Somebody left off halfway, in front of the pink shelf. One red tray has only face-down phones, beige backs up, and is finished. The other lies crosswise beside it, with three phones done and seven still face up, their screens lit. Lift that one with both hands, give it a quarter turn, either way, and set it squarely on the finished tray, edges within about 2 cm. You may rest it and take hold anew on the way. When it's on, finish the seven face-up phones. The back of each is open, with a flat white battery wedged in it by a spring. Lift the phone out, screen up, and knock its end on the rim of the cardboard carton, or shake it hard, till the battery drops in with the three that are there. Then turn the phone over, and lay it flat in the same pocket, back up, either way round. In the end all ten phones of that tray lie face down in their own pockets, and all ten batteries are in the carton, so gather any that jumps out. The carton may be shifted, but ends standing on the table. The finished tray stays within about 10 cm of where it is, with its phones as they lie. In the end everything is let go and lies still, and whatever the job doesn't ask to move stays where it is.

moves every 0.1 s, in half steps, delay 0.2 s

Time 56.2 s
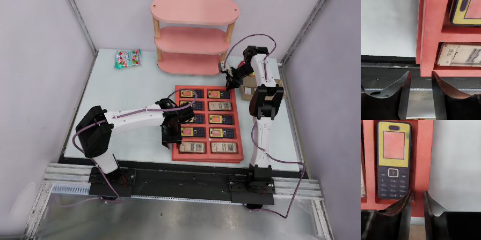C562 R563720412437577496497502600028 L497710334508599508599492506041

R430400498532508498514 L437452479485508445517
R429416512536510498509 L468450494487514437513
R431432518536512498500 L486446505488520433500
R429438526536514500500 L505438516490524428500
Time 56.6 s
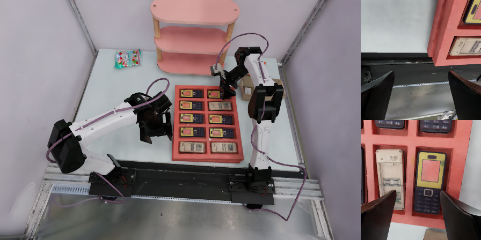C562 R551714400440579489495510599067 L479704337523597512596476513085

R427438528538514502500 L517432523494528426500
R423438528538514504500 L534426528498530422500
R421436528538514504500 L544420532500530420500
R419436528538514506492 L558416539502530418500
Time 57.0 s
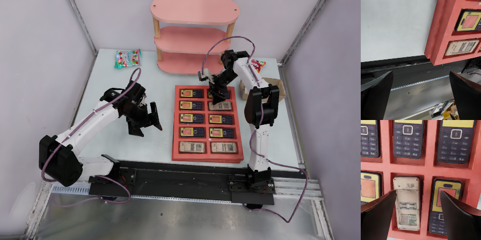C562 R539715393445583488497512599067 L471699346543589513588455516085

R417440529538514506492 L567408546506530418500
R417444529536514508493 L577396554511526415500
R416446531537514510500 L579384560515524413500
R418456532537514512500 L583382560517522411500
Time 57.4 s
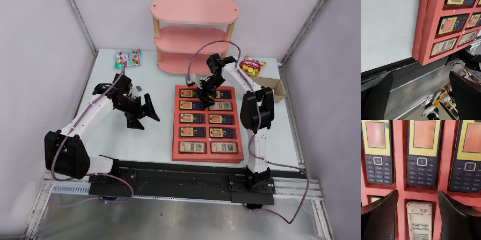C562 R527716387450586488499513599060 L472697355563577511575436516085

R420466534535514512500 L585380561515522411500
R442470545533514512500 L589380559515520411500
R459474556531512516500 L591378555513520411500
R471472558527510519500 L574390532512520427500
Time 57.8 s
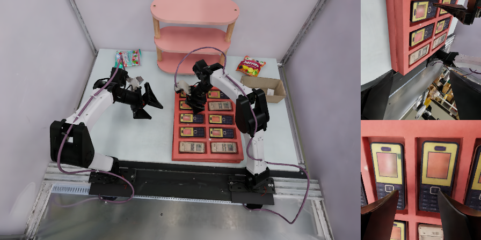C562 R518720383454588491502512599060 L478691367581557515556418512085

R473476556527506519500 L571402514508524431500
R473480556527504519500 L568412502505526438500
R473482556527502517500 L568420496505528442500
R475482555527502517500 L557428485505530452500
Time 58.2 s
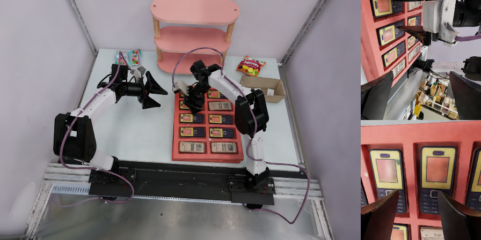C562 R517720383454589492505512599059 L485684377591535523534406509085

R473484556525502517500 L555430473508532458500
R475484555525502517500 L550434465508532462500
R473484556525502517500 L550444461508534464500
R475484555525502517500 L548452457506534468500
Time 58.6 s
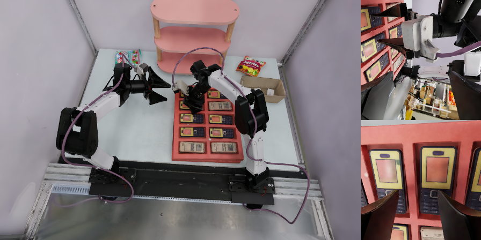C562 R517720383454589492505512599059 L490680382594521526520402508085

R475484555525502517500 L544454456506534472500
R475486555525502517500 L542456454509534475500
R475486555525502517500 L540458454509534477500
R475486555525502517500 L538464454507532480500
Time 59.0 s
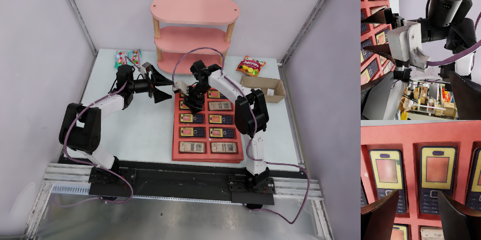C562 R517720383454589492505512599059 L494678383596511526510401507085

R475486555525502517500 L531472452505532484500
R475486555525502517500 L525476449505532488500
R475486555525502517500 L521476451506530492500
R475486555525502517500 L521480449506530494500
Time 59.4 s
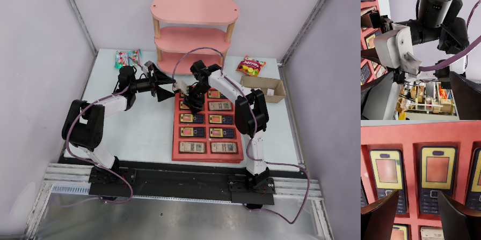C562 R517720383454589492505512599059 L496676384597505525504400506085

R475486555525502517500 L521480449506530496500
R475486555525502517500 L521480449506530496500
R475486555525502517500 L519482451506530496500
R475486555525502517500 L514482457506526496500
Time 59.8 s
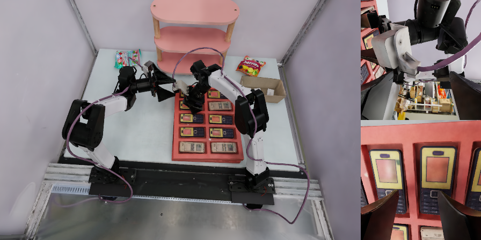C562 R517720383454589492505512599059 L496676383597504524503400506085

R475486555525502517500 L502488472504520498500
R475486553525502517500 L497492484502512498500
R475486553525500517500 L498494492500508500500
R475486553525500517500 L498496498
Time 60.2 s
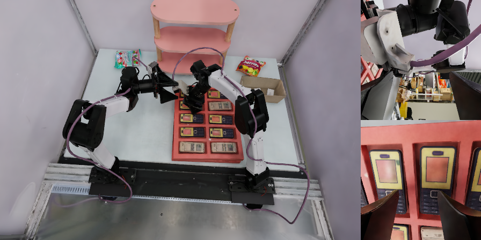C562 R517720383454589492506512599059 L499674378599502514502400503085

R475486553525500517500 L498498502
R475486553525500517500
R475486553525500517500 L500504504
R475486553525500517500 L500504504
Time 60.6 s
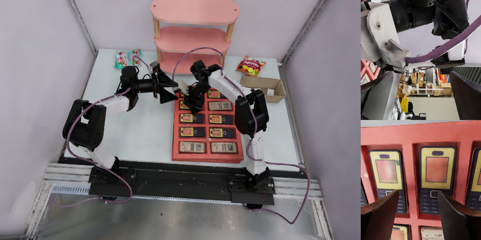C562 R517720383454589492506512599059 L499673377599501511501400502085

R475486553525500517500 L500504504
R475486553525500517500 L500504504
R475486553525500517500 L500504502
R475486553525500517500
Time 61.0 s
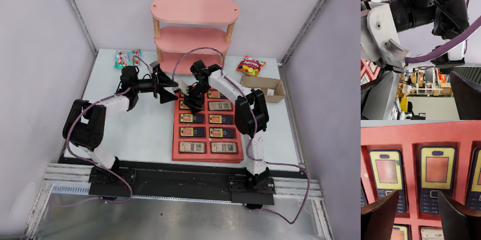C562 R517720383454589492506512599059 L499673377599502511501400503085

R475486553525500517500
R500500500500500500500 L500500500500500500500
hold
hold
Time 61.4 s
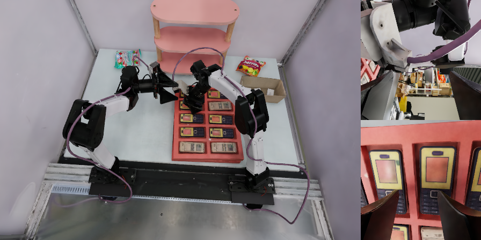C562 R517720383454589492506512599059 L499673377599502511502400504085

R498498504
R498486504 L494500496
R498472504 L485500491
R495464512508500506500 L473500481
R489456523517500509500 L460500472502498498500
R482454539525500515500 L456502466
R477450549531500518500 L462500464
R473448558537500522500 L476494471504504498500
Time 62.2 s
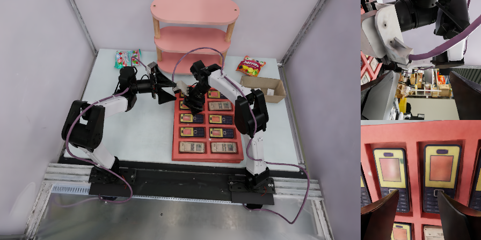C562 R518720381455589490506514599059 L495674376599502513502400505085

R468448566543500526500 L485496477
R468448566541500524500 L489498479
R468456566537502522500 L489498481
R468462566533500520500 L489498483
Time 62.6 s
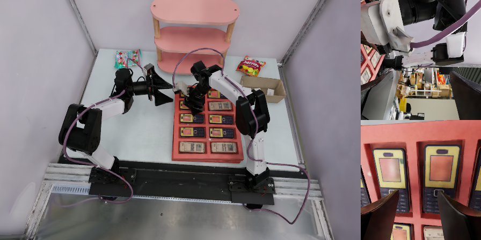C562 R518720381454588493506511599059 L493674375599502513501400504085

R475468553527500517500 L489498483
R479474547521500513500 L491498486
R480474543521500513500 L495496490
R480480541519500513500 L500498496
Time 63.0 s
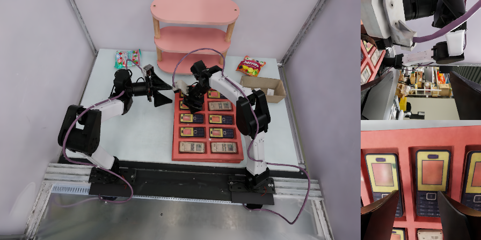C562 R516720384452588497505507600059 L492674373599501512501400503085

R480484541517500511500
R480486541517502511500
R480488541517500511500
R480488541517500511500
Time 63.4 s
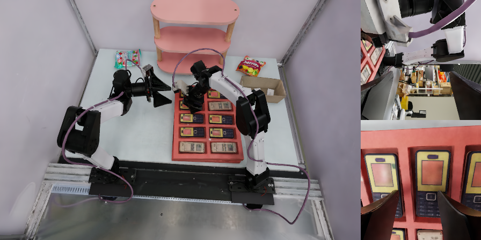C562 R516720384452588496505507600059 L492673372599501511501400502085

R480488541517500511500
R480488541517500511500
R480488541517500511500
R480488541517500511500
R480488541517500511500
R482488541517500511500
R482488539517500511500
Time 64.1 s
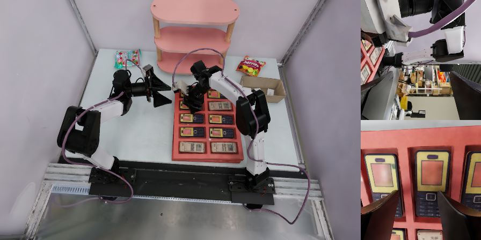C562 R516720384452588496506507600059 L492673372599501511501400503085

R482488539517500511500
R482488539517500511500
R482488539517500511500
R484488537517500509500
R486488533515500509500
R489488523510498507500
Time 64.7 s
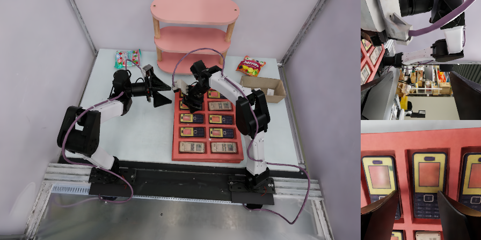C562 R515720386450587499506505600058 L492673372599501511501400503085

R495486510506498504500
R496484506506498504500
R494484506504498504500
R496484506504498504500
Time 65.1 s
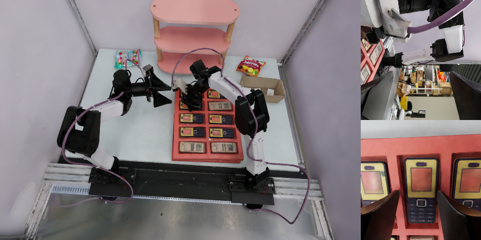C562 R514721388449586501506502600058 L492673372599501511501400503085

R496486506504498504500
R494486506504498504500
R494486506
R494486504
R496486504
R498488504
R498488504
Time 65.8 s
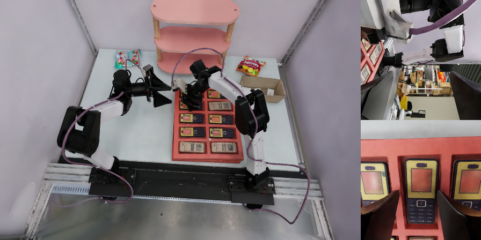C562 R514720388448586501505502600058 L492673372599501511501400503085

R498490504
R509502485494502496500
R515508475490504493500
R515508475490504493500
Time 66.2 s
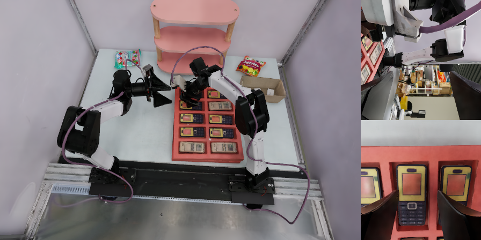C562 R511718392445584506504496600058 L492673372599501511501400503085

R515508475490502495500
R513508479492502494500
R511506483494502494500
R507504488496502496500
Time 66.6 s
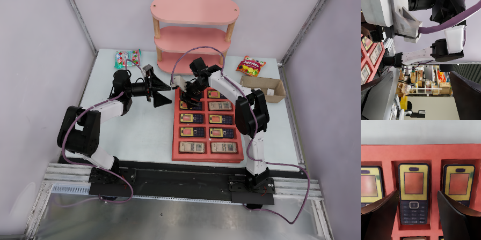C562 R512719390446584504504498600058 L492673372599501511501400503085

R506504494
R504502500
hold
R502502504
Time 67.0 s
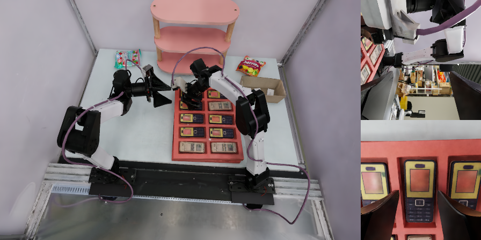C562 R513719389447585502504501600058 L492673372599501511501400503085

R502502504
R502502504
hold
hold
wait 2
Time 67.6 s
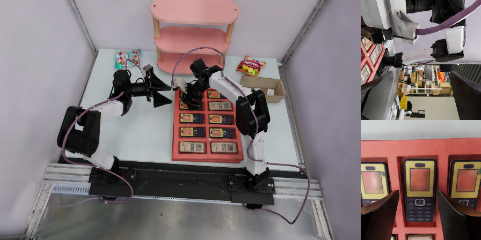C562 R513719389448585502505500600058 L492673372599501511501400503085

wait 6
R498506504502498500500
R498512506502496500500
R498522506500496498500
R500532502496496496500
R502558498490496493500
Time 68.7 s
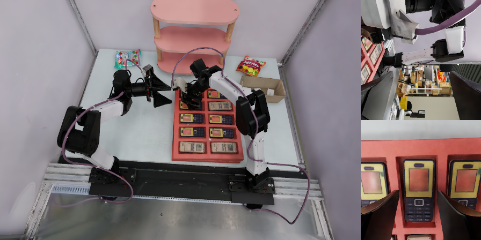C562 R513719389448585503504499600058 L492673372599501511501400503085

R506584496485498491500
R504600498488500493500
R504604500492502496500
R502612502494502498500
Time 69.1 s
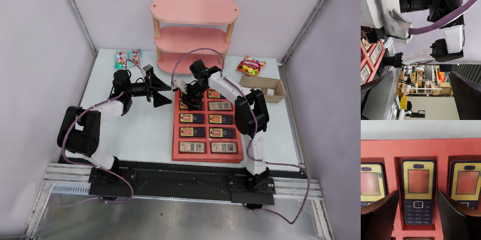C562 R513721389448586502504500600058 L492673372599501511501400503085

R500618504496502498500
R500616504494502494500
R502614506493502490500
R502614506493500488460
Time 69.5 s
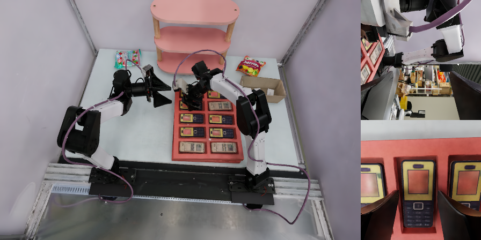C562 R514722389444583504505499600059 L492673372599501511501400503085

R502614506493500488460
R504616500491500488460
R504614500491500488460
R504614500491498488460
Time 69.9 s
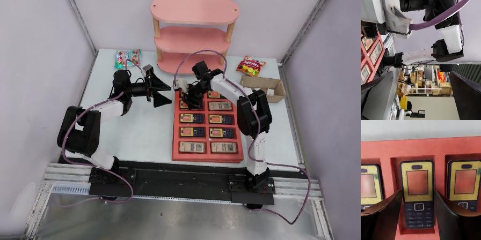C562 R513722390444583505506498600049 L492673372599501511501400503085

R504614500489498489490
R504614500489498487490
R504578500489500489490
R504542500491500488490
R504506500491500488490
R504474500491500488490
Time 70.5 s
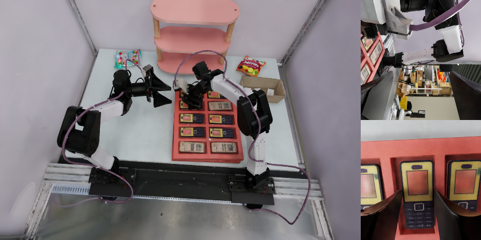C562 R513721390444582506506497600049 L492673372599501511501400503085

R504446500493500490490
R500414500496498494490
R526428499499498486490
R558454491499496476490
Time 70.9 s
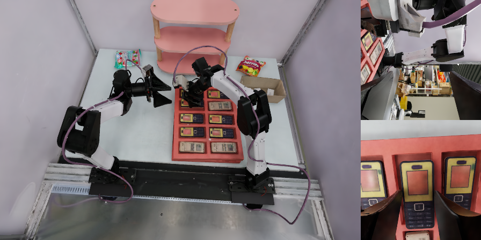C562 R514713391446584506507497600049 L492673372599501511501400503085

R587482487500494466490
R600484491502494462490
R607468508508494462490
R607456516512494461490
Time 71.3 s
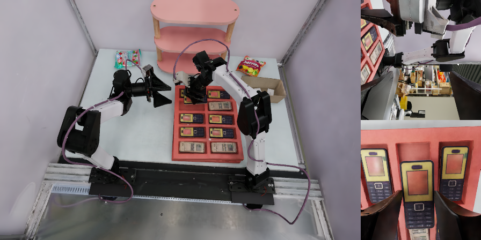C562 R521710390456590504504497600049 L492673372599501511501400503085

R603450522514492463490
R603454520512492461490
R603458522512492461490
R606458526512492461490
